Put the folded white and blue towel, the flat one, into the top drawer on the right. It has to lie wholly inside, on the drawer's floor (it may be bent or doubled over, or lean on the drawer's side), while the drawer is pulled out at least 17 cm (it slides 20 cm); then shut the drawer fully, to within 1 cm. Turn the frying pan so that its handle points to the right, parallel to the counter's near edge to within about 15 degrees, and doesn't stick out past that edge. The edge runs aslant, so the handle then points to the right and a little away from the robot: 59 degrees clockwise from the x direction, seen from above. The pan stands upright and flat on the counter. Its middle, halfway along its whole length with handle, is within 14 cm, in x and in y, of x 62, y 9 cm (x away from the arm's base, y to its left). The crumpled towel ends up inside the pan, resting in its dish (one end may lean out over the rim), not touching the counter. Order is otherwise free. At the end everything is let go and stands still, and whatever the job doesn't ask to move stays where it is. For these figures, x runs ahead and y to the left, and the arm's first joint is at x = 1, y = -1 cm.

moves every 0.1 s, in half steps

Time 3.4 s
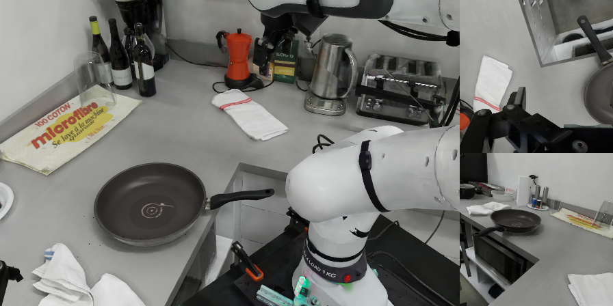C539 R527607460503597525440522423088e585551340

R490526497498494499500
R481550493494488498500
R471576492492482500500
R464588494492476500500
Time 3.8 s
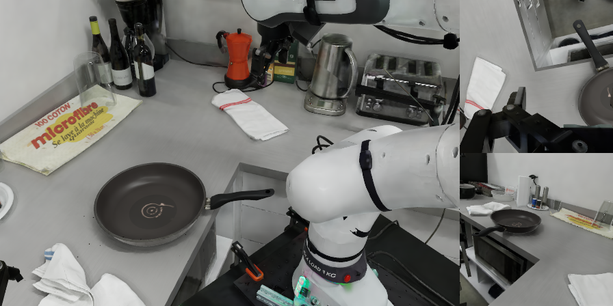C539 R525614459504598522444520419088e585550342

R462590493493476502500
R462590493493474502493
R462590493493474502493
R462590493493474502495
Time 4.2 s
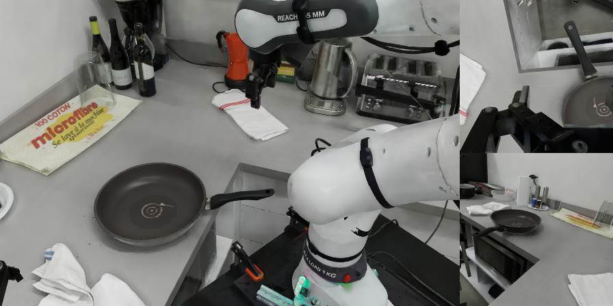C539 R520627457502598517454516413081e585548347

R462590495491476502500
R462592495491474502500
R464590496491476502500
R462592495491474502488
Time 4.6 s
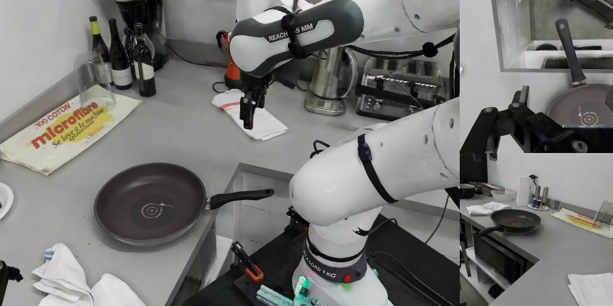C539 R515641455501599512465512407080e583544354

R462592495491474502488
R462590495492476500491
R464592496492476500500
R463594498492476500500
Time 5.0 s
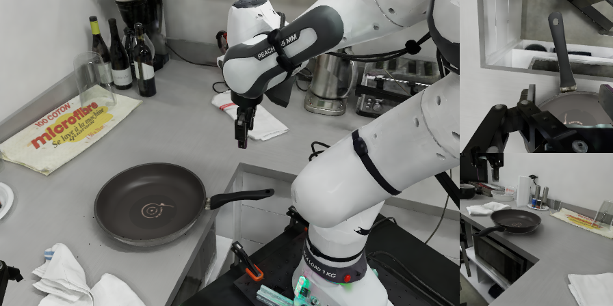C539 R510654453501600508476508403069e578539364

R465594498491476502500
R465596498491478502500
R465596498491478502500
R466596496491480502500
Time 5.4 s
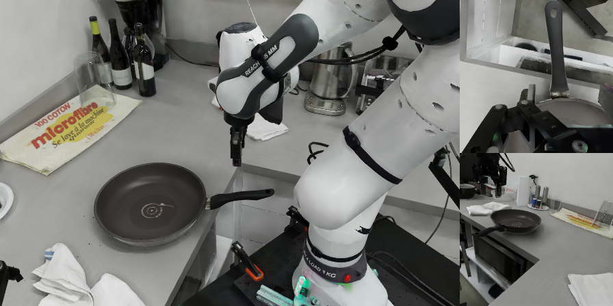C539 R506668451500600504487504401069e569535376

R471592500494484500500
R475584501496486501500
R480572505496488501500
R481560507498490501500
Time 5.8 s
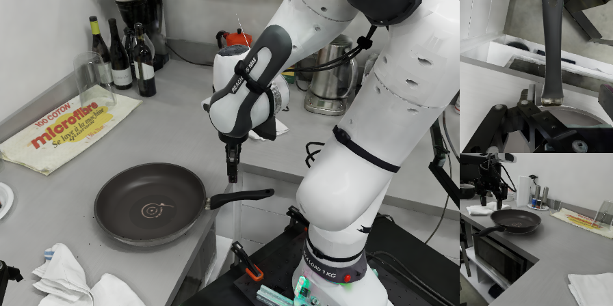C539 R503680449501600500494501400069e558533386

R485546510498492501500
R486536513
R488528513
R490524514
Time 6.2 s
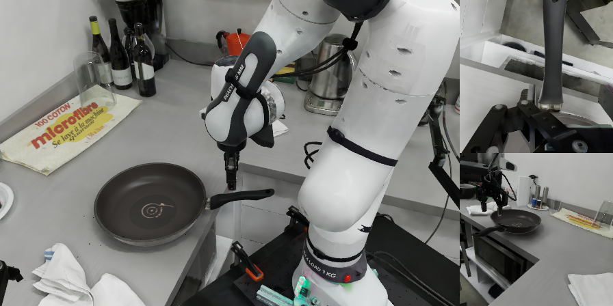C539 R503685449502600499496499400069e551534391

R490520514
R490520512
R490520512
R492516512
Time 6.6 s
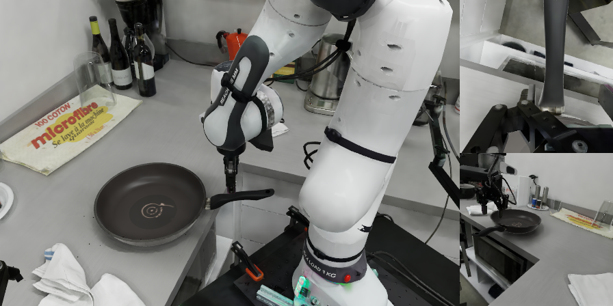C539 R502688449502600499497499400069e548534394

R492510512
R492504512
R492500512
R492498512
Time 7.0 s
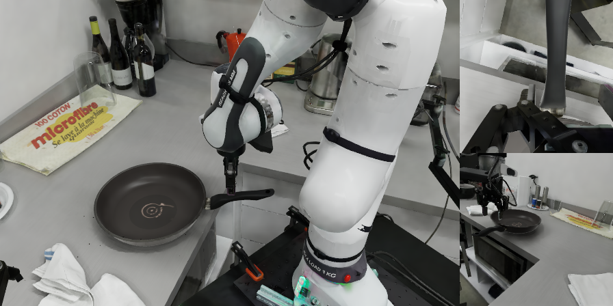C539 R502689450501600499497499400069e546535395

R493498509
R496500505
hold
hold
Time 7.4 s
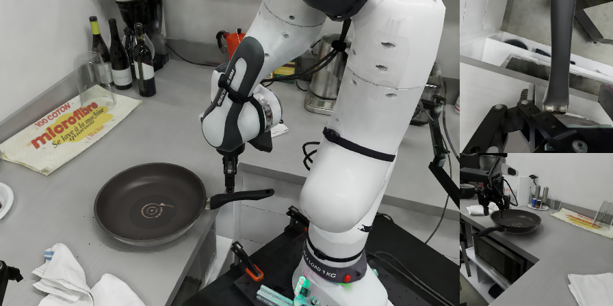C539 R501689451500600500497500400069e546535395

hold
hold
hold
R500530500500498500490
R500554500500498500490
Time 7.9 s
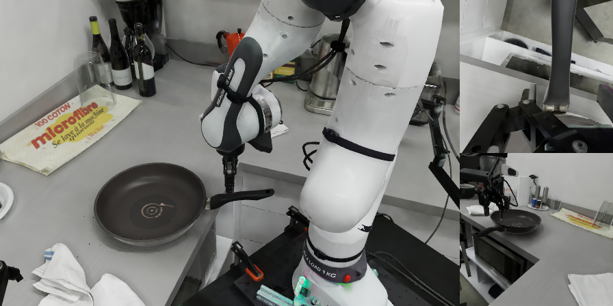C539 R501690451499600500497500400063e544535396

R502558499500496500493
R505564497
R502560499
R498554499
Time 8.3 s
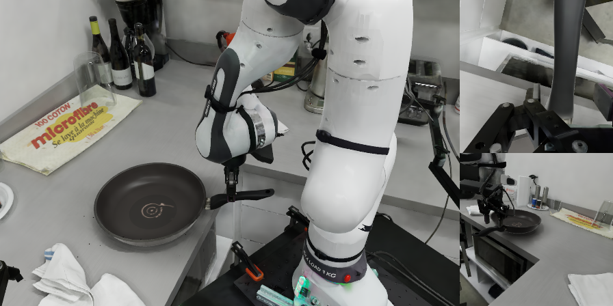C539 R502699450499600500498500400060e535538401

R498546501
R499538504
R499532504
R498526501
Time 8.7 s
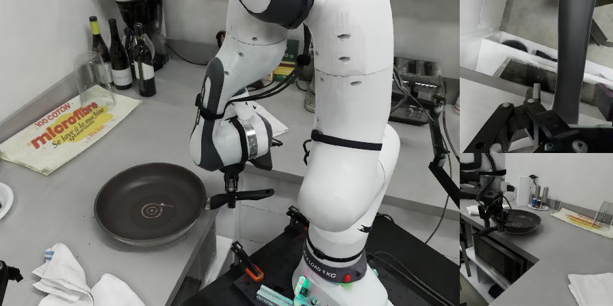C539 R502704451500600500499500400060e528541405

R496524501
R496522499
R496520499
R496516499
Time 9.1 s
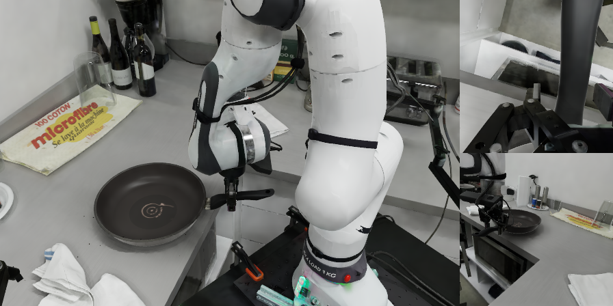C539 R502707451500600500499500400060e526543408

R496512499
R494508498500500500460
R494504498499500502460
R494500498499500502460
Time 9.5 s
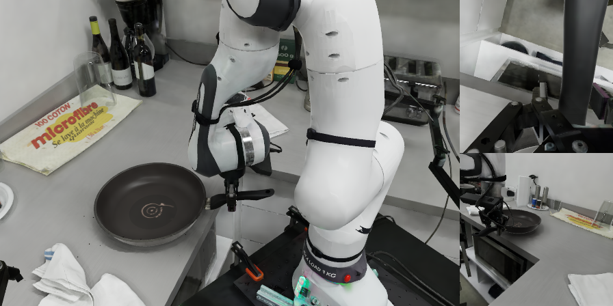C539 R502709451501600500499500400043e524544409

R495500496499500502460
R494498498498500501461
R497498497498500501471
R497498497498500499473
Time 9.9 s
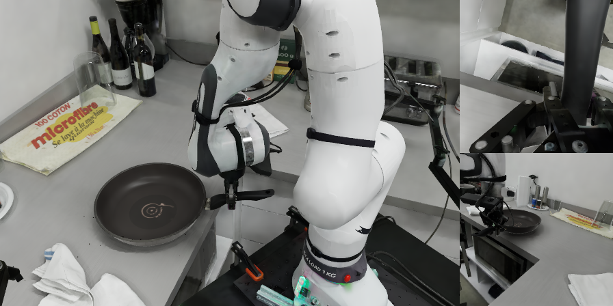C539 R502709451500600500499500400027e525544410

R497498497498500499473
R497498497498500499473
R497498497
R497498497
R497498497
R497498497
R497498497
R497500497
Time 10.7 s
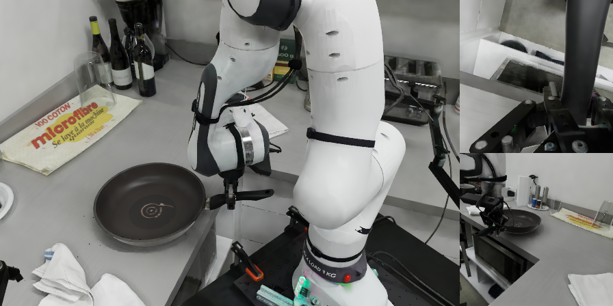C539 R502709451500600500499500400027e525544410

hold
hold
hold
hold
R496492522500490500490
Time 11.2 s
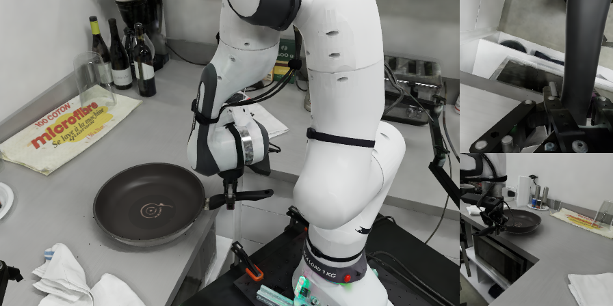C539 R501709451501600499499499400027e525544410

R490486543502480501490
R482482570502468501490
R475482588501458502490
R476484585501462502490
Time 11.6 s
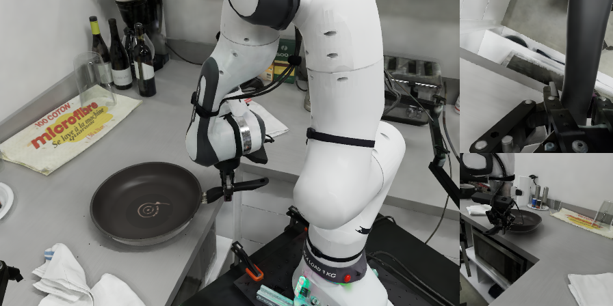C539 R498706459501600499513499401027e525545411

R473492588501460502490
R470498591502458501490
R472502584502460501490
R464504583502458501490
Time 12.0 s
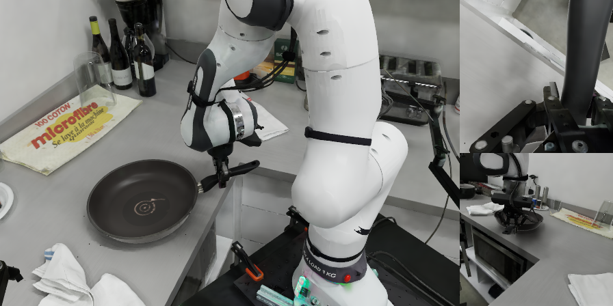C539 R494705470501600500530499405027e525547415

R457506584501456502490
R460508576499460502490
R453508576499458502490
R446508578499456502490
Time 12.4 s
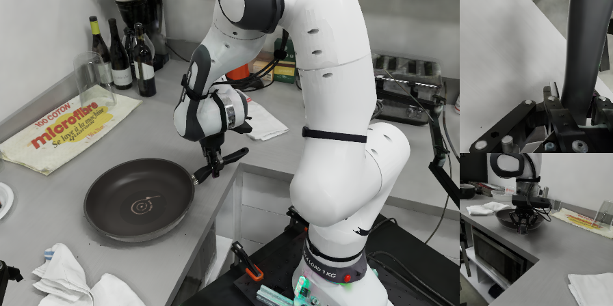C539 R487705481501600500547499412027e522550419

R449508571499460502490
R440510570499458502490
R436510571499456502490
R438510563497458503490
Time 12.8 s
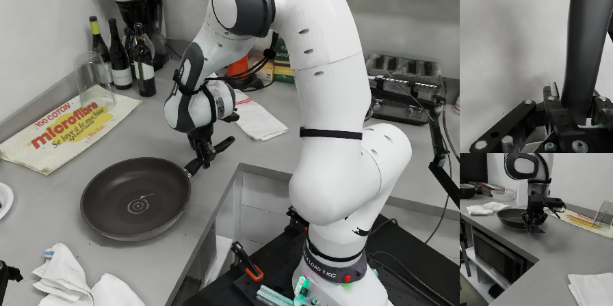C539 R479705491502600501563499422027e520555424

R432510564497458503490
R427510565497458503490
R431510559499460504490
R425512558499458504490
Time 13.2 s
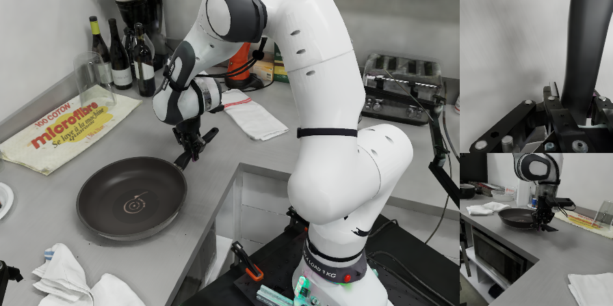C539 R469705499502600501576499435027e517560428

R420512556497456503490
R425514551497458503490
R426516548497460503490
R432518541497464503490
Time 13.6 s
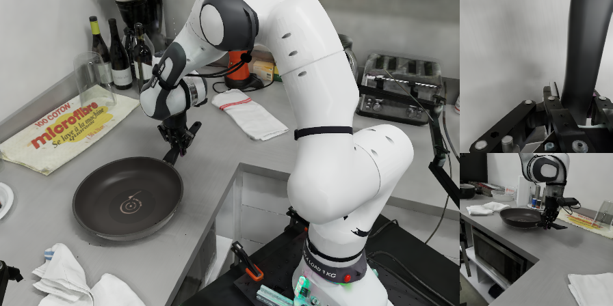C539 R458705505502600501587499450027e514566432

R440518537497468503490
R449518531497472503490
R459516526497478503490
R467516520497480503490
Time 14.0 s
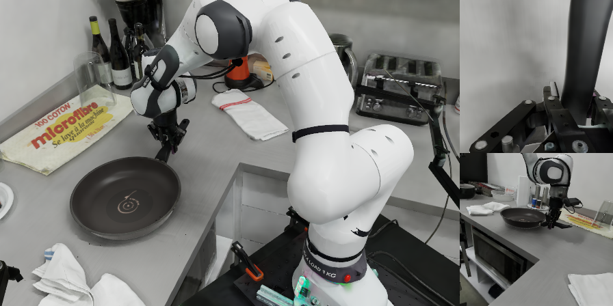C539 R451706509502600501592498460027e511571435

R473516515497482503490
R476514512497484503490
R476514510497486503490
R479514509497486503490
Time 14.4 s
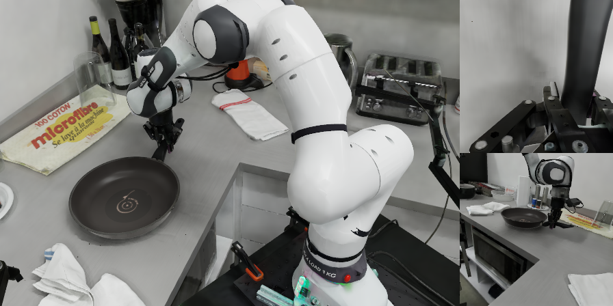C539 R448706511502600501594498465027e510574436

R477514508496486505490
R482512505496488505490
R489512503497490503490
R493510502497492503490
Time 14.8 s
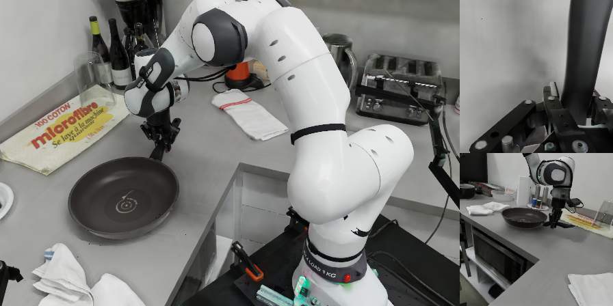C539 R446707511502600502595499467027e509576437

R496510501497492503490
R496510501497492503490
R498510499495494503490
R498508499497494503490
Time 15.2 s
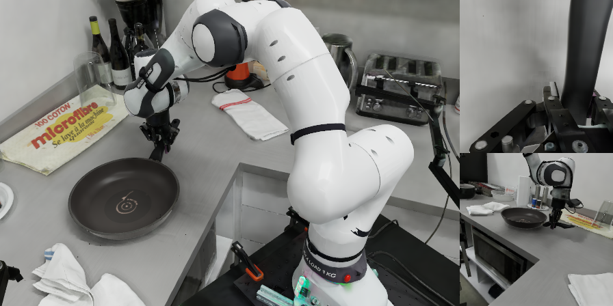C539 R445708511501600501595499469027e509576437

R499504502
hold
hold
hold
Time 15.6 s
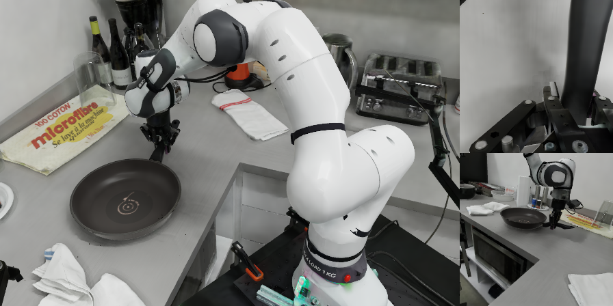C539 R446708511501600500596499471027e510577438

hold
hold
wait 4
R499498502500502500524
R499498502500502500524
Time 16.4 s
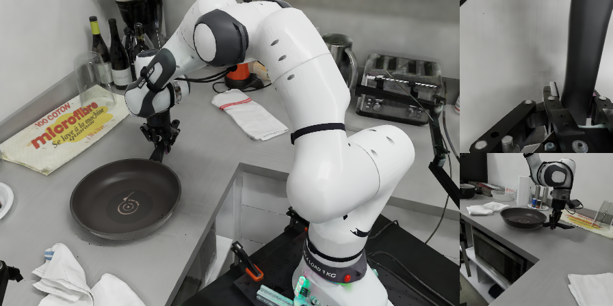C539 R445708511501600500596499471031e510577438

R499498502500502500524
R501502496500502500517
R505508491498502499509
R503508488
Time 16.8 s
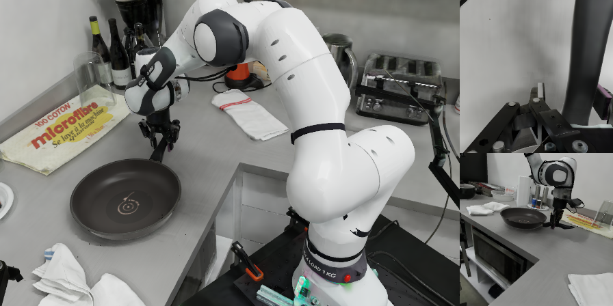C539 R445707513500600501596500471051e510577438

R503508488
R503508488
R502506492
R499502496
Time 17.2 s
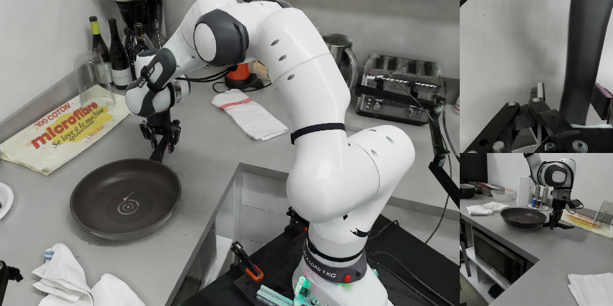C539 R446708512501600500596499471052e510577438

hold
hold
R498468499
R498436499
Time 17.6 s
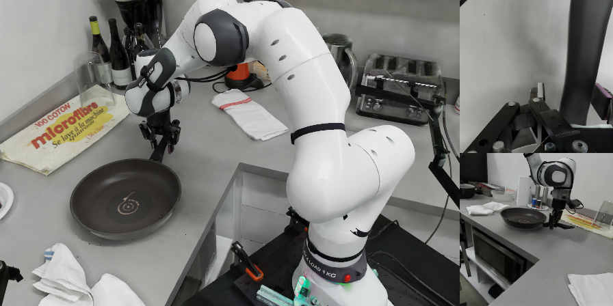C539 R445707512500600500596500470052e510576437

R498390493500502500500
R499354483498506499500
R493358446494520498500
R489378414492534498500
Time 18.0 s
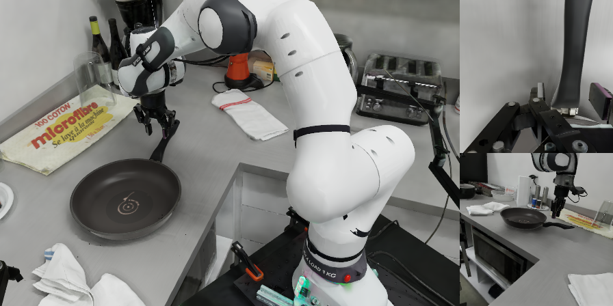C539 R442690510499600499594500465052e513568433

R487426394491542495505
R484466387491546495505
R490490410493538496500
R493502417493538496500
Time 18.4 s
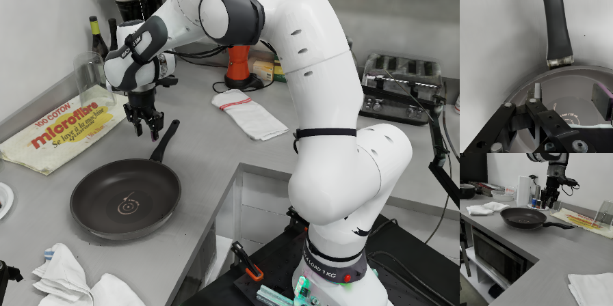C539 R438683494500600494584497446057e513560426

R491502421493542496500
R495498438494536498500
R490494435494538498505
R485494429494542498505
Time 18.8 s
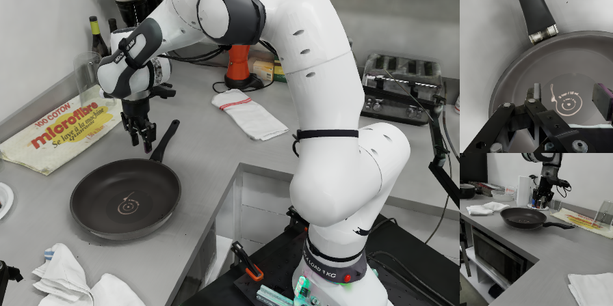C539 R435685483500599489572492431060e512559423

R491492445498534499500
R487494438498538499500
R482494432498544499500
R478496423496550499500
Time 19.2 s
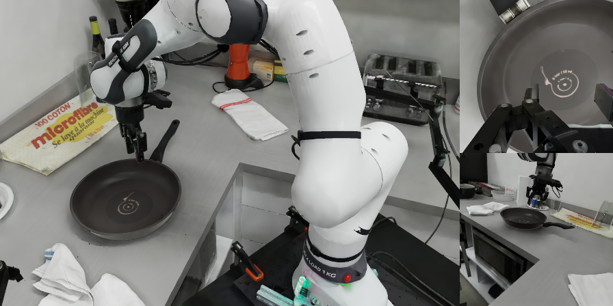C539 R432685472499599485556488418062e512556419

R474498416496554499500
R474498416496554501506
R476498416496556501506
R477496419496556501507
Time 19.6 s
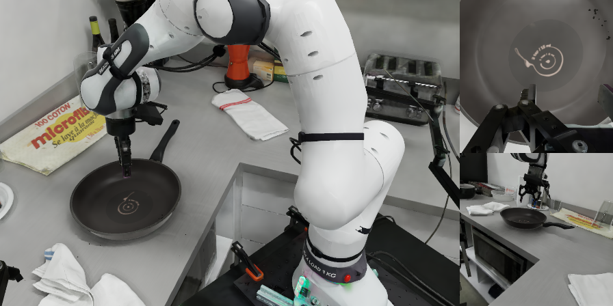C539 R428686458495598480532483407068e511554415

R477496421496556499500
R477496421496556499500
R475496420496556501500
R476496418496556501500
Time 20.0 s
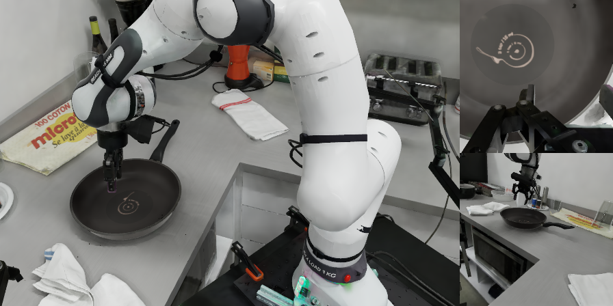C539 R423687444491597478504478403071e510552410

R476496418494556500500
R476496418494556498506
R474496418496556499506
R474496418496554501507
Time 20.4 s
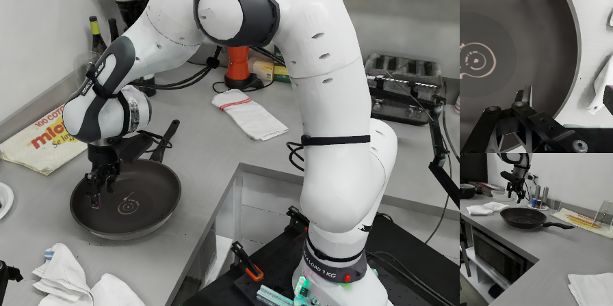C539 R419688430486596476476473407077e510551406

R472496415496554501500
R483494443498540501500
R482494445498538499509
R479494442498542499509
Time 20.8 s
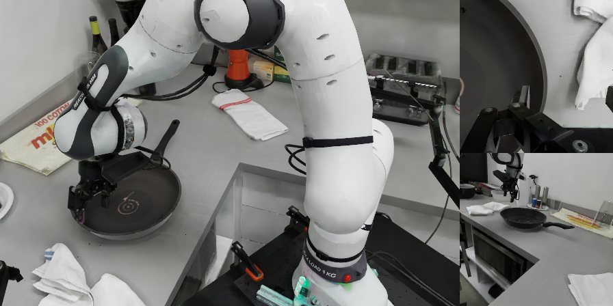C539 R415688419482595476456470416085e509550401

R482494453499534502507
R477494441498536501500
R477494433498540501500
R479494444498536501500
